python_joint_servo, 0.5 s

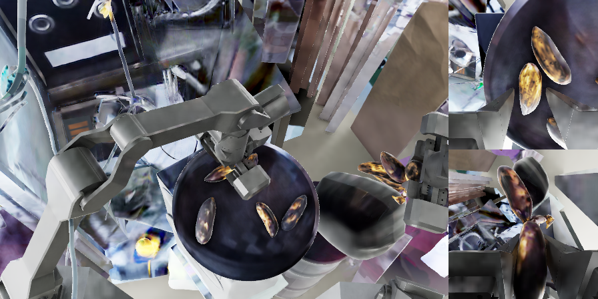R joints -16 67 56 -65 -12 87, 228 -336 145, 28 14 -95, -94 22 -24, 26. L joints -51 129 104 -66 -4 0, 279 -12 35, 3 6 -100, -78 -62 -7, 43. Camera -81 -28 810, 46 3 -89, 6 -100 0
right.servo_j([-0.280, 1.177, 0.985, -1.141, -0.213, 1.524])
right.gripper.move(0.026)
left.servo_j([-0.887, 2.250, 1.811, -1.158, -0.068, 0.007])
left.gripper.move(0.043)

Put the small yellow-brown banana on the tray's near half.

right.gripper.move(0.024)
left.servo_j([-0.886, 2.261, 1.779, -1.119, -0.068, 0.007])
left.gripper.move(0.021)
